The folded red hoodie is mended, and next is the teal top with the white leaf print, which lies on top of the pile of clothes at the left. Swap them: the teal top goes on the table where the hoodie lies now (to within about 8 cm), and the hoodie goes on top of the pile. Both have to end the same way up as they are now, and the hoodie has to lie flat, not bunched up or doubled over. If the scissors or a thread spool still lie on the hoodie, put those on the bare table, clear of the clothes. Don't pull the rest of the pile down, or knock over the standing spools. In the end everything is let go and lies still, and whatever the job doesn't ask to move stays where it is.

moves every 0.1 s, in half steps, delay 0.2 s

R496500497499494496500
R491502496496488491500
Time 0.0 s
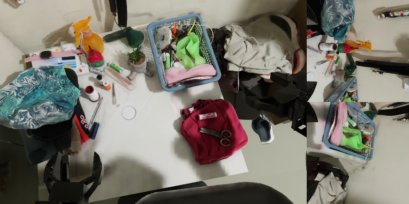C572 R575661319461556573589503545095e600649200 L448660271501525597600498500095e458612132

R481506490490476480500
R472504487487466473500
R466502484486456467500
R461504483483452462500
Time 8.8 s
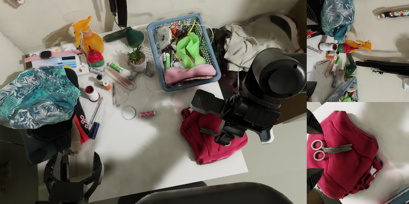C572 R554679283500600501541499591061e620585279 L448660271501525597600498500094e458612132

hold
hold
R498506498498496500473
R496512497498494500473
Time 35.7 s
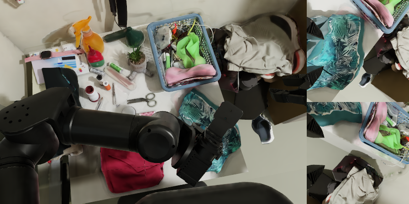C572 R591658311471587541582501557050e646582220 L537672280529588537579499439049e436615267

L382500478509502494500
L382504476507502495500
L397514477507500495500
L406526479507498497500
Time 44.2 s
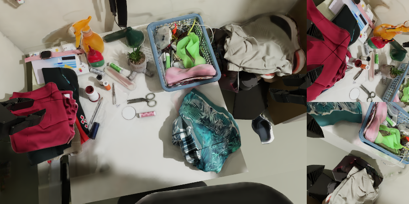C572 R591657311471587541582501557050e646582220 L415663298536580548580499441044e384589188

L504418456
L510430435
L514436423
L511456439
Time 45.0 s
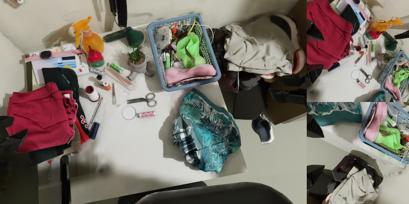C572 R591657311471587541582501557050e646582220 L417641279537579549580499440044e391592168

hold
hold
hold
hold
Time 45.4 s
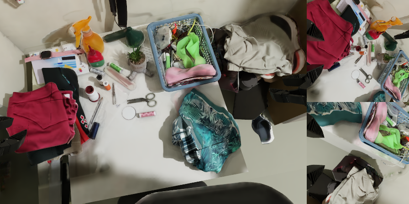C572 R591657311471587541582501557050e646582220 L417640278536579549580500441044e391592167

hold
hold
hold
hold
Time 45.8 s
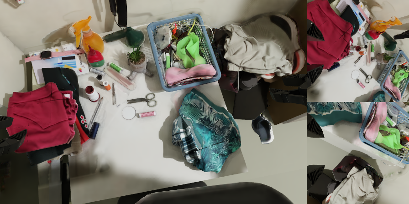C572 R591657311471587541582501557050e646582220 L417640278536579549580500440044e391592167

hold
hold
hold
hold
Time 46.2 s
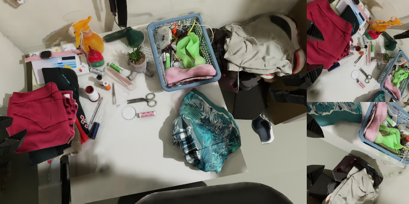C572 R591657311471587541582501557050e646582220 L417640278536579549580500440044e391592167

hold
hold
hold
hold
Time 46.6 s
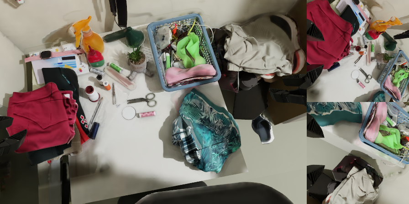C572 R591657311471587541582501557050e646582220 L417640278536579549580500440044e391592167

done
